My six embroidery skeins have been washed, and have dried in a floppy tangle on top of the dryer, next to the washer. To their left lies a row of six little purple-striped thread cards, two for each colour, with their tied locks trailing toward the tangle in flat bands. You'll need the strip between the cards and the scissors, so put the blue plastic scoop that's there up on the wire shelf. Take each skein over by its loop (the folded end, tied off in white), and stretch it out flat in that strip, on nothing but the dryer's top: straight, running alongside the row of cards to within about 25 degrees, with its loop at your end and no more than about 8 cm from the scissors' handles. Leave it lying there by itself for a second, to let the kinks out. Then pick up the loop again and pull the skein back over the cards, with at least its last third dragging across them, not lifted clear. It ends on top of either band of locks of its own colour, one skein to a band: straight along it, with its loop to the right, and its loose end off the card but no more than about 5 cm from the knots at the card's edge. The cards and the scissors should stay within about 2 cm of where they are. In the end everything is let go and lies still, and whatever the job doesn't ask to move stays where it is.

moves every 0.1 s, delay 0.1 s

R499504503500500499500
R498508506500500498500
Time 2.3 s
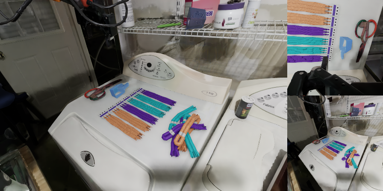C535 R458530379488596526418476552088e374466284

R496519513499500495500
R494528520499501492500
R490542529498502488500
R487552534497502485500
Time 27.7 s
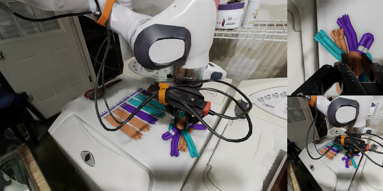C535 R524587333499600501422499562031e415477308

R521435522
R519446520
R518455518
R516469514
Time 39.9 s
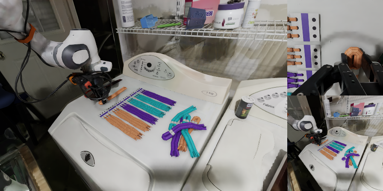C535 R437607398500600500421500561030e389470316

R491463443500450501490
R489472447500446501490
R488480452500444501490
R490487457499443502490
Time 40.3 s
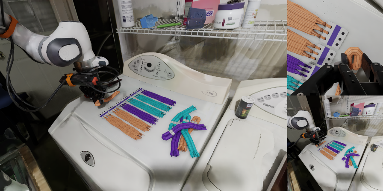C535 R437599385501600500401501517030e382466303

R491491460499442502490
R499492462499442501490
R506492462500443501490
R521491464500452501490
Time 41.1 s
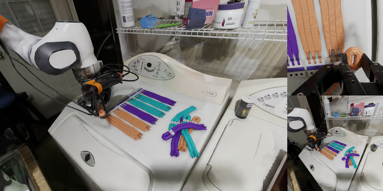C535 R447597364501600501428501431030e380466291

R556507472499492501490
R557514472498494501490
R557518473499496501490
R556520475499497501490
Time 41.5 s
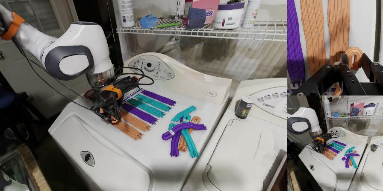C535 R462599354501600500433501426030e385466294

R554519476
R548516479
R543512481
R533508486
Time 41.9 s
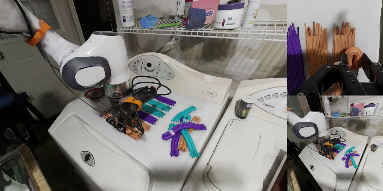C535 R476605344501600498433499426030e392468301

R526505491
R517502497
R511500502503499501490
R507498505503499501490
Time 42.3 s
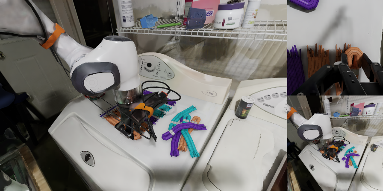C535 R482607340500600497433498425030e396469304

R506498505503499500490
R505497505503499500490
R505497505503499500490
R504498504
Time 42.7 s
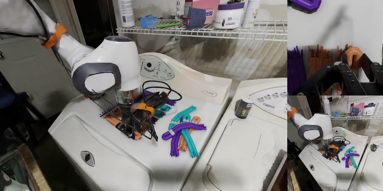C535 R483607340501600498434499425030e397469305

R503499502
hold
hold
hold
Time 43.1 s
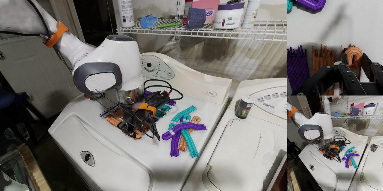C535 R484606341500600500434500425030e397469305

R500500500500500501514
R500500500500500500513
R500495500500500500513
R499490500500500500506
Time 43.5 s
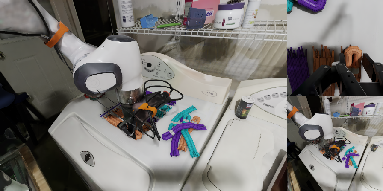C535 R484607341500600500434500425040e397469305

R502481499499506500500
R503472499499511500500
R506463497498524500500
R509458496496533500500
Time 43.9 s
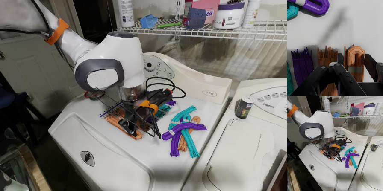C535 R486603342501600501429501429043e397469305

R515461494495547499500
R519468493495557498500
R524480493494565496505
R526489492493569495505
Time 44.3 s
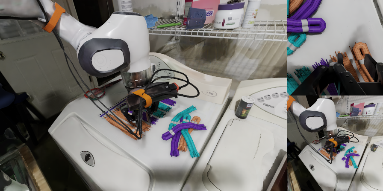C535 R492593342502600499405502468043e396469303

R529498493493572495506
R531503493493573494500
R532506493493571493500
R532506492493568493500
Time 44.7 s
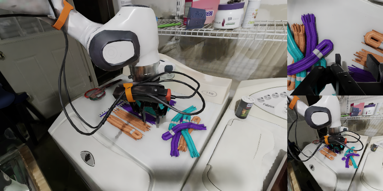C535 R500592342505600495408506538050e399470306

R528504493493559493500
R524502494494551494500
R517500496494538495500
R512499497495528496500
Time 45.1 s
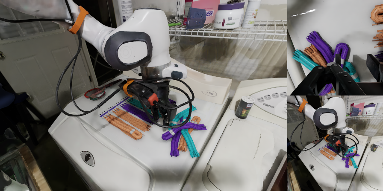C535 R508594341506599490445512582050e404473312

R506499497495517498500
R502498496495510499500
R499498496496506500500
R498497496496504500500
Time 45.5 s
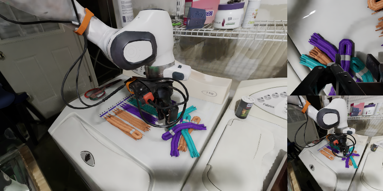C535 R511594341507599488459514590050e406474315

R497497496496503500500
R497497496496503500500
R497498497496502500500
R498498498
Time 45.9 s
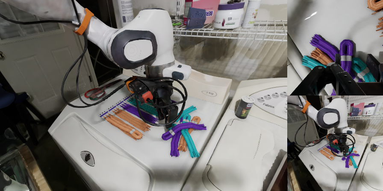C535 R511594340507599486462515591050e406474315

R499499498
hold
hold
hold
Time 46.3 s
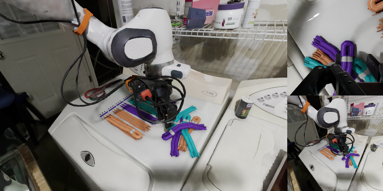C535 R510593340507598484463517591050e405474315

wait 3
R496510496
R493519492
R490528487501500501500
R489534485
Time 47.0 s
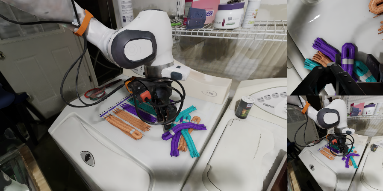C535 R509595339505598483463518591050e406475315

R493527488
R496518493503499499500
R499509498503499498500
R501504501504499498500
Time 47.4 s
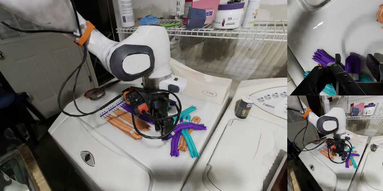C535 R507602335504598482463519591050e407475316

R501510501504499498500
R500518501503499499500
R499520500503499499500
R499520502503499500500
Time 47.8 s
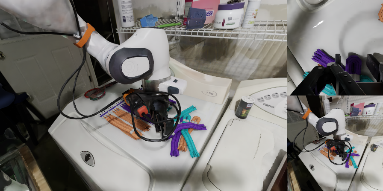C535 R507604335506598482463519591050e407476317

R500516503503499500500
R500511503503499500500
R500508504503499500500
R500505504504500500500
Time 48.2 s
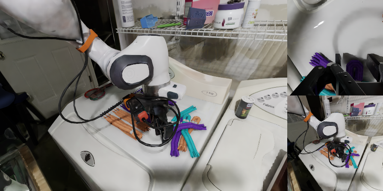C535 R507607334506598482463519591050e409477318

R500504504504500500500
R500504504504499500500
R504504506504499500500
R508504507
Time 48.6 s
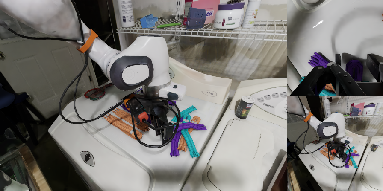C535 R507608335506598483463518591050e409477318

R512503507
R516502507
R515501506
R511501505
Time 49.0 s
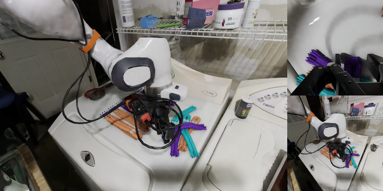C535 R509608336506599485463516591050e410478319

R507501503
R505501503
R504500503
R504500503
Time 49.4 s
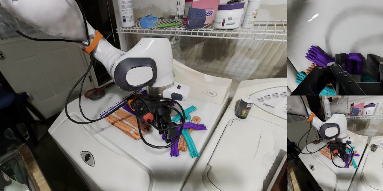C535 R511609336507599485463516591050e411478320

R503500502
hold
hold
hold
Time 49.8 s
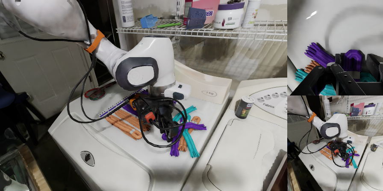C535 R512608337507599486463516591050e411479320

hold
hold
hold
hold
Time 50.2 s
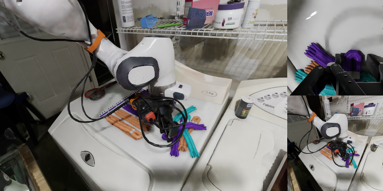C535 R512609337506599485462516591050e412479320

R499500499500500500460
R500500499500500500460
R500499500500500500460
R500499500500500500463
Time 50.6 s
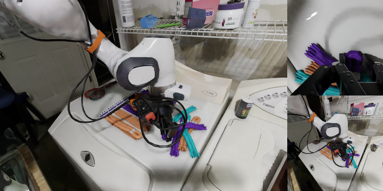C535 R512609337506599485462516591034e412479320

R499500500500500500469
R500500500500500500469
R501495501500500500469
R503491501
R507478503502500501490
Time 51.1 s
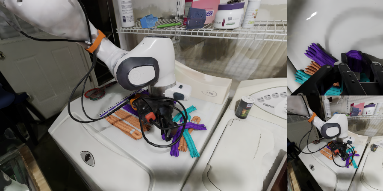C535 R512609337506599485462516591031e412479320

R510467504
R515450507505500501490
R517437508506500502490
R520426510507500502490
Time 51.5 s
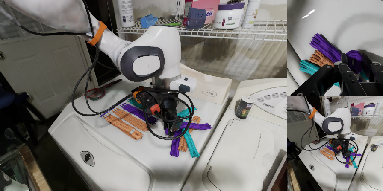C535 R515601338504599487462514592031e411478319

R521420510508500502490
R522421510507500502490
R521425510507500502490
R519437509506500502490
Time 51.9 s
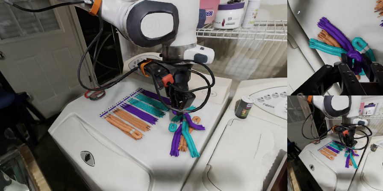C535 R522578341502600494462506592031e410476315

R517447508505500502490
R514463506503500501490
R512475504
R509488503
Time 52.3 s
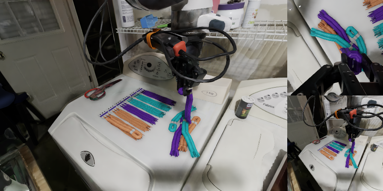C535 R526562343500600500462500592031e410476313

R507497502
R506501501
R505502500
R505501499
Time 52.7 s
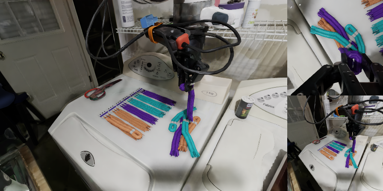C535 R527560344500600500461500592031e411477314

R504500499
R502499500
hold
hold
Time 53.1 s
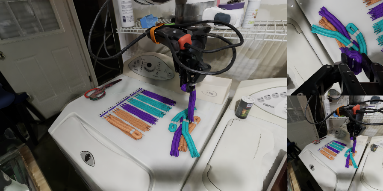C535 R528560344500600500462500592031e412477314

hold
hold
R496500505
R493500510500499501490
R484500523500497501490
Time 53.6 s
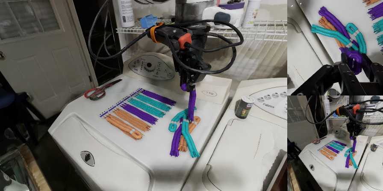C535 R528560344500600500461500592030e412477315

R477500534500496500490
R466499551500494500490
R457498561500493500490
R449498568499491499490
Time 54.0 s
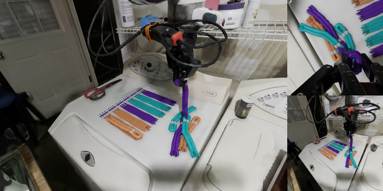C535 R523560356499600501456499590030e410477317

R444498568499490499490
R443498566498490499490
R444498564498490498490
R446499562497490498490
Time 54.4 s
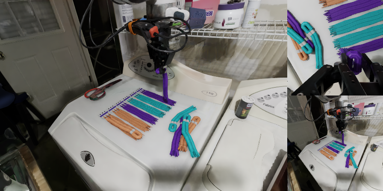C535 R508560381498600502447497585030e406476320

R447499562497490497490
R449499562497490497490
R452498564497490497490
R455498566497490497490
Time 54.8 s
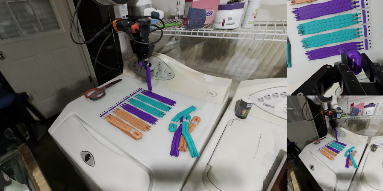C535 R491560403497600502437496578030e402477325

R458499567497490497490
R462505564497491496490
R466511561497491496490
R471522546496493496490
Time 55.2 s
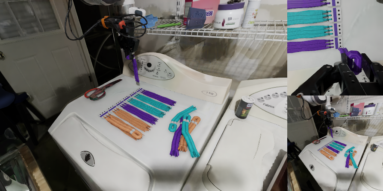C535 R475560424496600502429496570030e400479331

R475531532496495497490
R479542509496497497490
R481548492497498496490
R478552474498499496490
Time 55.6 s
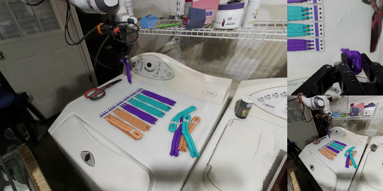C535 R465569435495600500425496566030e400483337

R471553460499500496490
R463550449499500496490
R457546442500500496490
R453542438500500496490
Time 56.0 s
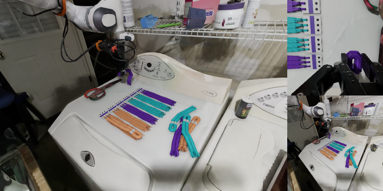C535 R459587428494600498425497566030e398481336

R451540437500500496490
R453537439500499496490
R455534442501499496490
R461526449501499496490
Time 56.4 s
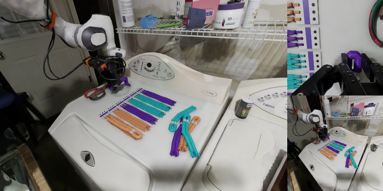C535 R447600413494600496425498566030e394476329

R467519456502499496490
R475510466502499496490
R481504475502499496490
R487499482502499496490
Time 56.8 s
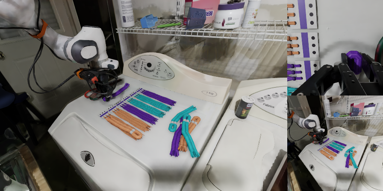C535 R439608403494600496425498566030e391473324

R491497488502499496490
R493497491501499496490
R494497492501499496490
R495498493501499496514
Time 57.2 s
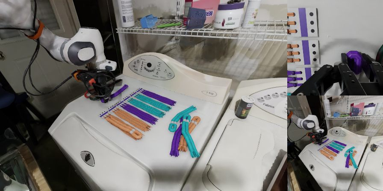C535 R438608401494600496425498567030e391472322

R495498493501499496512
R495491493502499497512
R496484493502499497505
R498477495503500497500
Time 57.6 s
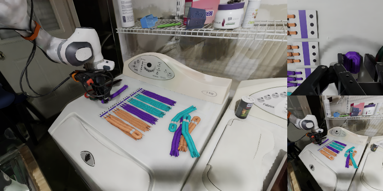C535 R437607401497600497425500566042e390471320

R500474496503500497500
R500481496
R500490496
R500497495
